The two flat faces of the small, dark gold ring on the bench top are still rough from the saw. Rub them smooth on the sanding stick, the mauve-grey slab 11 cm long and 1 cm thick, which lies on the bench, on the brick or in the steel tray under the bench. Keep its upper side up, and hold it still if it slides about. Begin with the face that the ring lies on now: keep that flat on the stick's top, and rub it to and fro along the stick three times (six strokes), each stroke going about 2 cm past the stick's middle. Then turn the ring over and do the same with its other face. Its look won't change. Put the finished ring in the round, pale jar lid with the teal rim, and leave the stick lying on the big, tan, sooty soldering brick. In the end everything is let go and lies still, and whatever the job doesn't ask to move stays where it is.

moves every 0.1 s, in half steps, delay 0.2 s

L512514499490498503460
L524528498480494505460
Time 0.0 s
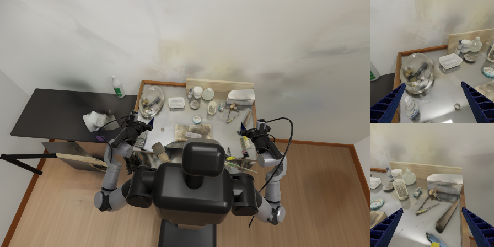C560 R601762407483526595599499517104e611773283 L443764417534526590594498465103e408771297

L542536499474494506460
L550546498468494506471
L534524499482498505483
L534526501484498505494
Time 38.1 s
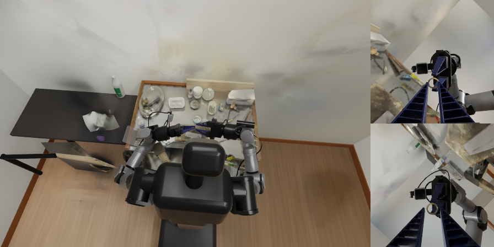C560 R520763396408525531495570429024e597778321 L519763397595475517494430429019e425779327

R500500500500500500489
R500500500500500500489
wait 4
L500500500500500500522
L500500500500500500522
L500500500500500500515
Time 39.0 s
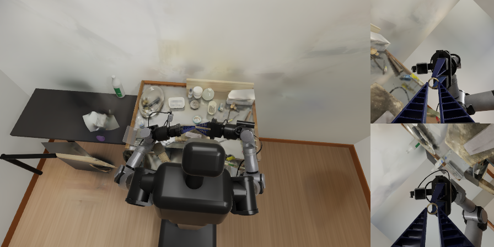C560 R520763396408525531495570429020e597778321 L519763397595475517494430429022e425779327

hold
hold
hold
hold
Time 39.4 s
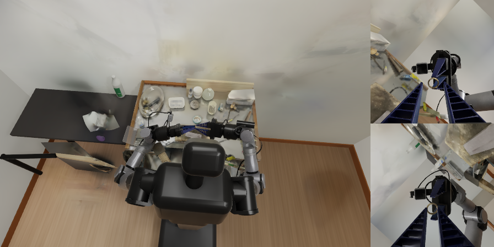C560 R520763396408525531495570429020e597778321 L519763397595475517494430429040e424779327

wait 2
R510502499505494492490 L486500501
R518504499509490483490 L472500502
R518510501512486477490 L448502506500492500500
R516516501514484473490 L432502507500486500500
R508510501507490485490 L458502503500492500500
R504512504507492487490 L460500501500492500500
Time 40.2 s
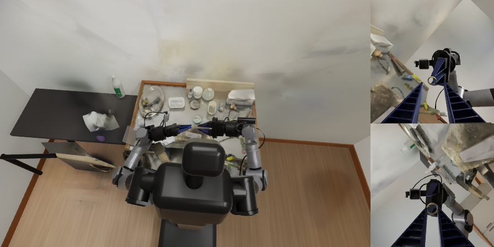C560 R522765396410535526511575435020e600774326 L511762398595475520496430429040e422778324

R504518502509488481490 L440498502500490500500e490502469
R504516502509488481490 L434498505500490500500e490502469
R502516502509488481490 L436496507500490500500
R500518502510488479490 L430496505498488500500
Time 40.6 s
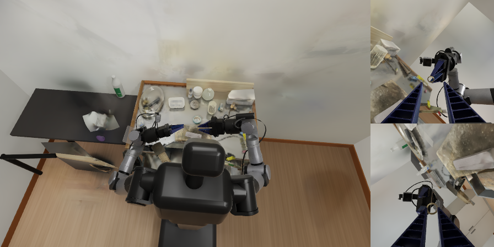C560 R524768396413544521525577442020e602769331 L500762399593475526501430429040e418778318

R500516504511488481490 L434496507498488500500
R500518502509488481490 L436496505500490500500
R500518504508488479490 L430494505500490500500
R498516502511488481490 L434496507500488502500
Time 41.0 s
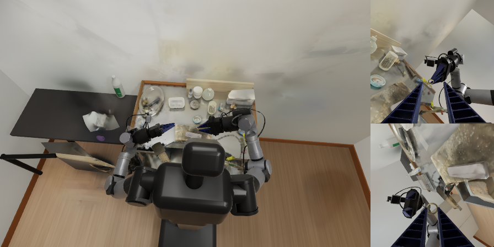C560 R524771397418555518541577451020e602765336 L487760400591475533506430429040e415776313

R498520502512486477490 L434496507500486502500e496500476
R498524502514484473490 L430494505500486500500e500502474
R498522504514482471490 L444496506500484500500
R498524502514482471490e502462528 L464498503498484500500
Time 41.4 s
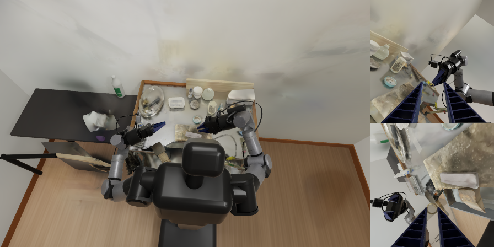C560 R523775398427566516558573463020e602760341 L473758401588475541513430430040e412775309

R498524504514482471490e504460526 L484500499500490500500
R500526504516482471490 L496502498
R498524502516482471490
R498524500514482471490
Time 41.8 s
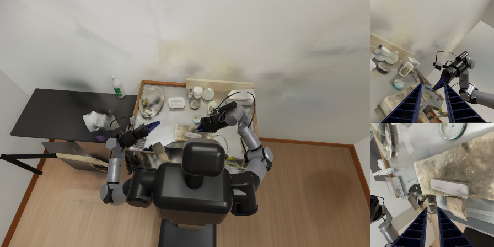C560 R523780399440579515576561479020e601753347 L466757402584475548518430431040e412775304

R496522500514480471490
R498522500516480471490e492462523
R498522498516482473490e493460521
R502524500516482471490
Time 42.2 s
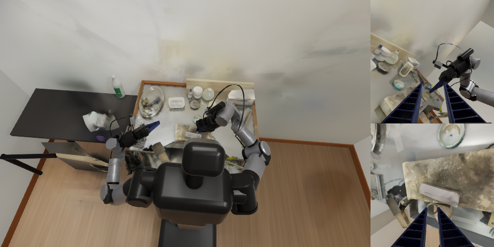C560 R523785399457588518589545496020e597748352 L466758402584475548519430431040e412775304

R498524500514482471490
R498524498514482471490
R500522498514482471490e481468519
R500520498512482475490e485464517
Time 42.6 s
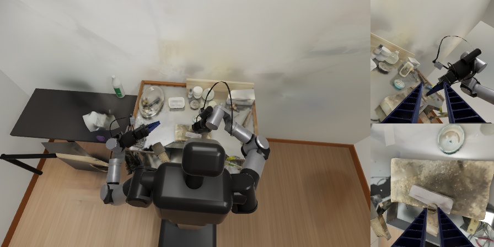C560 R523790400473593525596524512020e594742356 L466758402584475548519430431040e412775304

R502514502511488483490
R502512500509490485490
R498512498507490483490
R498512498505492488490e487476511
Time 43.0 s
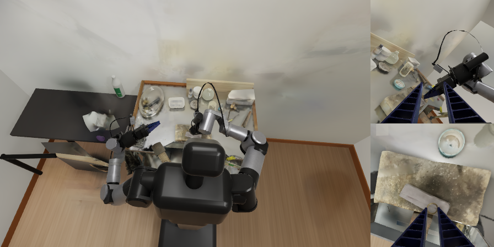C560 R523793400485594530597509523020e591738359 L466758402584475548519430431040e412775304

R500512498502496494490e500476506
R504510500
R502508500
hold
